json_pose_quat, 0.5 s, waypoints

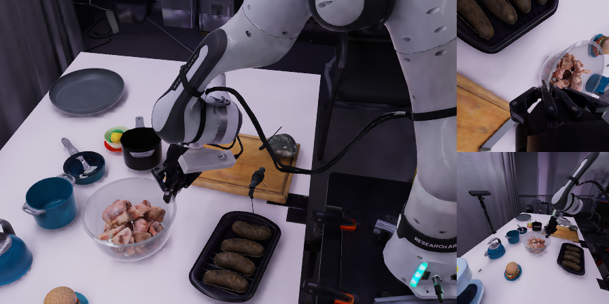R 568 -83 87, 25 25 -93, 66 66 36, 10. Camera 260 712 970, 15 -74 -66, -98 -20 0
{"arm": {"position": [0.568, -0.083, 0.087], "rotation": [0.070, 0.379, 0.908, 0.167], "gripper": 0.010}}

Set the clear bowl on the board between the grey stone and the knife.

{"arm": {"position": [0.565, -0.090, 0.154], "rotation": [0.069, 0.382, 0.906, 0.167], "gripper": 0.000}}
